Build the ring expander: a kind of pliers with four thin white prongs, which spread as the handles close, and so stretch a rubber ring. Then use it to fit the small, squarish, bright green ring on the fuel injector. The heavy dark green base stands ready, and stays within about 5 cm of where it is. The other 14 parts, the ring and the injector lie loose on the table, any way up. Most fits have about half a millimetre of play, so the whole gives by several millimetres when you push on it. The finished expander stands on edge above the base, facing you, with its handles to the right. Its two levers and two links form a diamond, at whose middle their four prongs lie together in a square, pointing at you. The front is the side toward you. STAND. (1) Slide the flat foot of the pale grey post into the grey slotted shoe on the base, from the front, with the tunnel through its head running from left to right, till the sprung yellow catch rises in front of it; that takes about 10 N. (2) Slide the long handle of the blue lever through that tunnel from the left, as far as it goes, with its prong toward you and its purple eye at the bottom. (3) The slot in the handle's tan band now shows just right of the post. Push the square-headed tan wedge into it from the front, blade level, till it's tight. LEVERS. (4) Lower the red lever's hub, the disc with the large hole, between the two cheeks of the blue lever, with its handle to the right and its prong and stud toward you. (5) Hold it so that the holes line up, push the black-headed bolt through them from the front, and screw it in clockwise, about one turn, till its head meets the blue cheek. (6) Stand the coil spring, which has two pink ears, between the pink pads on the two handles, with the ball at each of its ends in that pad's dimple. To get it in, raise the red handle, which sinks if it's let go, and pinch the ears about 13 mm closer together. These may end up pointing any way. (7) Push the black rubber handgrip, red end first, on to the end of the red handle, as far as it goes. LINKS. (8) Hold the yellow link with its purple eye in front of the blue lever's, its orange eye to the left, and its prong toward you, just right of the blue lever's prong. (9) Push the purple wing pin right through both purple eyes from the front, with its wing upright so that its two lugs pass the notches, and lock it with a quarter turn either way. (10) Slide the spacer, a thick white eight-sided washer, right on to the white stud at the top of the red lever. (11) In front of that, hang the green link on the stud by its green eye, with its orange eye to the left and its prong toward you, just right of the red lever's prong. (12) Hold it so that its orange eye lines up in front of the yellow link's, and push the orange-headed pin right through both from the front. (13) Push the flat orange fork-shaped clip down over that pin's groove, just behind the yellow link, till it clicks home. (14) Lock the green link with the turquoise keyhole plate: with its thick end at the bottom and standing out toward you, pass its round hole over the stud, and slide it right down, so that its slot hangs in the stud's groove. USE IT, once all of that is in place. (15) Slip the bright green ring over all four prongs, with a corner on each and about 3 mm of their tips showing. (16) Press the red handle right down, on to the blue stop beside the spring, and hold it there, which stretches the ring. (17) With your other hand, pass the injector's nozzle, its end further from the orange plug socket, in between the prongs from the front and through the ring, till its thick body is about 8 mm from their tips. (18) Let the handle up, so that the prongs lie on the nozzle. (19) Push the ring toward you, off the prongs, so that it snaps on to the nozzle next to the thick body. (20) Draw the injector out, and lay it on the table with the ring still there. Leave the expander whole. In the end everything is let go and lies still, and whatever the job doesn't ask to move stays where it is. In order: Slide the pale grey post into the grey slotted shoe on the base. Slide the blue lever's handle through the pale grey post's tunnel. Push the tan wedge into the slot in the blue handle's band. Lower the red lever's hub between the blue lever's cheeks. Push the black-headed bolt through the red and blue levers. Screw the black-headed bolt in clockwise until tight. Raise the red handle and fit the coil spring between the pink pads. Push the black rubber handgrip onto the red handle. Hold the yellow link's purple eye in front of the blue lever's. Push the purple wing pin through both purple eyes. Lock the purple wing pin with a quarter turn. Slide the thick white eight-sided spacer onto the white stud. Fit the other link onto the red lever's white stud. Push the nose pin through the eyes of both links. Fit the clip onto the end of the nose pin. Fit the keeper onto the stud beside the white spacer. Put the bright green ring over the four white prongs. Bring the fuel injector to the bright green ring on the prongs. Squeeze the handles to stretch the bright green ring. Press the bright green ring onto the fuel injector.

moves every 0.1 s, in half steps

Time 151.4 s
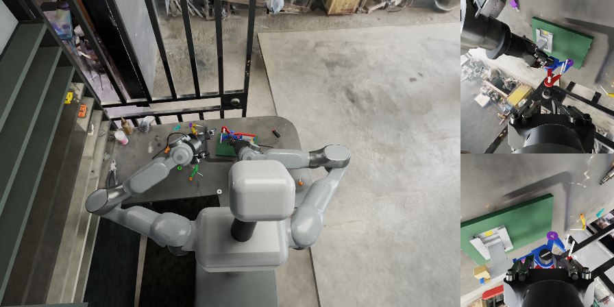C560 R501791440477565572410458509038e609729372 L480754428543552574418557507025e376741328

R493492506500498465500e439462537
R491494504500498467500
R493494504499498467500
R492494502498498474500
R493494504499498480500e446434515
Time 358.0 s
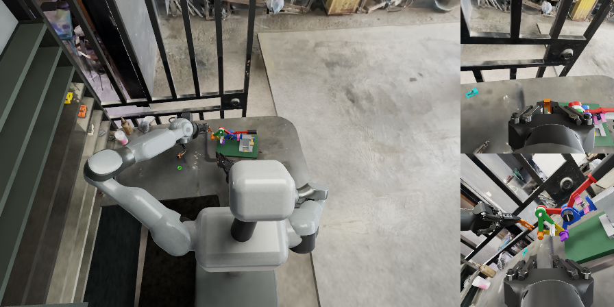C560 R483787414459533585574566510026e601785351 L471774447528573562596476486014e392687340

L507502503499494496490
L505504503497494497490
L508506500496494493490
L505504503499494494490e491520506
Le492518502
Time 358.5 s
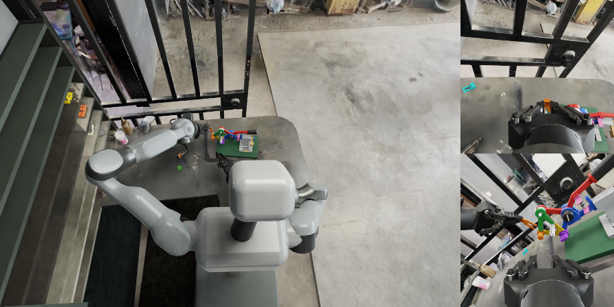C560 R483787414459533585574566510026e601785351 L472775447527573562595471492014e392689342

hold
hold
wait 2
L500502498502498501490
L500504498504496501490
L505514495
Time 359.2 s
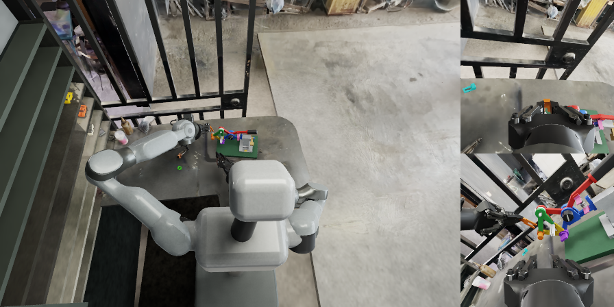C560 R483787414459533585574566510026e601785351 L472775448526572564596472493014e391690342

L505520497
L503522497e494522508
L505516495e491522504
L504512493
L507512496
